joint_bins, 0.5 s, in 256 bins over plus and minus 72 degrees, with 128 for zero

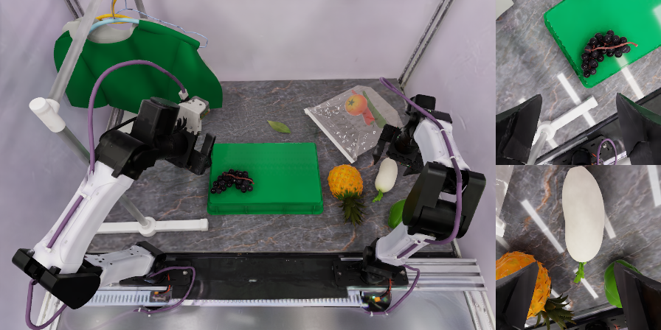R joints -17 93 72 -55 4 11, 298 -396 109, 23 -12 -97, -46 -89 1, 84. L joints -30 65 80 -62 1 1, 235 167 283, 57 -36 -73, -52 -86 2, 84. Camera -178 10 942, 50 3 -87, 1 -100 -3

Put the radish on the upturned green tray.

123 136 116 148 126 118 254 128 128 128 128 128 127 255
